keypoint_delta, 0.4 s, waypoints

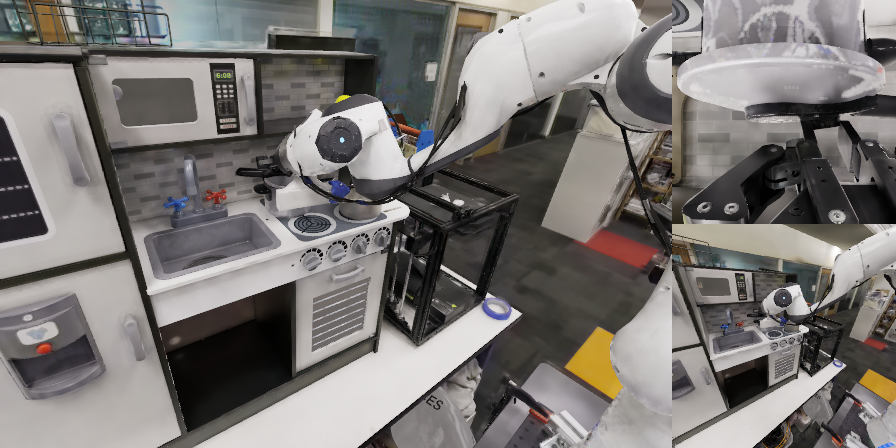R -127 275 778, -41 42 81, -89 0 -45, 23. Camera 931, 3 49 87, 100 -5 0

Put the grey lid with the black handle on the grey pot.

R499502505478499489518499509
